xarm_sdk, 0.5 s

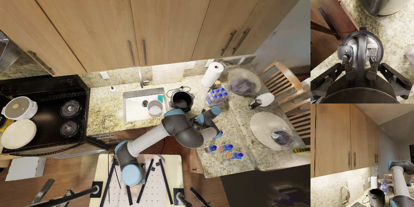R 449 -635 129, 0 0 -100, 88 -47 0, 55. Camera 36 -145 1347, 45 0 -89, 0 -100 0
arm.set_servo_cartesian([448.8, -634.7, 128.6, 179.9, 0.3, 61.8])
arm.set_gripper_position(548)

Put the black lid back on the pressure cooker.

arm.set_servo_cartesian([449.6, -633.9, 115.7, 179.9, 0.3, 62.3])
arm.set_gripper_position(549)
